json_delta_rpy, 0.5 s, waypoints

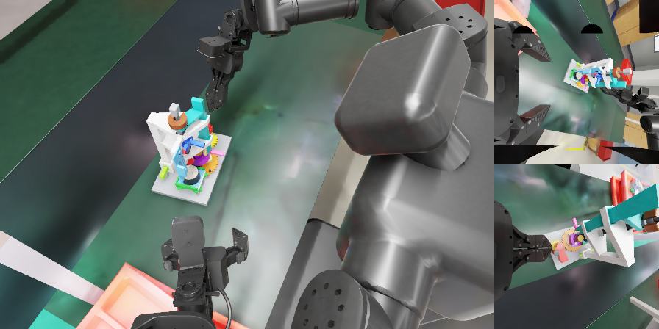R 500 -218 125, 6 47 -88, 99 -13 0, 0. L 297 137 191, 40 -58 -71, -82 -57 0, 108. Camera 101 321 886, 25 -46 -85, -88 -47 0

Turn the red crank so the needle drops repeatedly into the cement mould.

{"right": {"position": {"x": 0.2, "y": 2.1, "z": -9.1}, "rotation": {"roll": 0.0, "pitch": 0.2, "yaw": 0.1}}, "left": {"position": {"x": 0.1, "y": 0.1, "z": 0.0}}}
